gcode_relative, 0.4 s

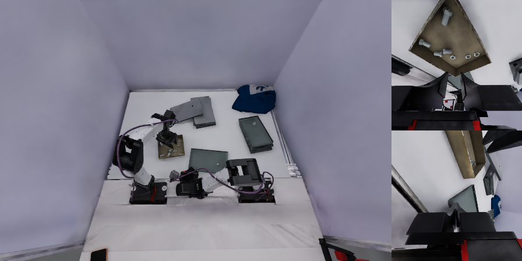R 111 69 25, 80 35 -49, 59 -31 74, 0. L 244 175 81, 0 0 -100, 86 -50 0, 34. Camera -167 40 969, 50 -1 -87, -1 -100 0

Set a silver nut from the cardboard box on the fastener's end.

T1 G91 G1 X0.9 Y-0.8 Z0.3
T2 G91 G1 X-3.4 Y-0.3 Z-20.4 A0.0 B0.0 C-0.3 S33.3
